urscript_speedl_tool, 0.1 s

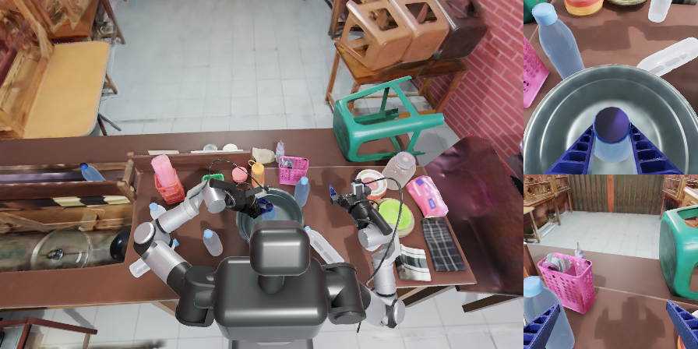R 322 1064 608, -27 24 93, 96 0 28, 103. L 8 1112 523, 76 63 14, 18 0 -98, 33. Camera 1339, -2 85 52, 100 2 0

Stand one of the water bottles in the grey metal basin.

speedl(in_tool([0.000, 0.000, 0.000, 0.00, 0.00, 0.00]), a=5) # right
rq_move(0) # right
speedl(in_tool([-0.004, 0.000, 0.007, 0.00, 0.00, 0.00]), a=5) # left
rq_move(219) # left
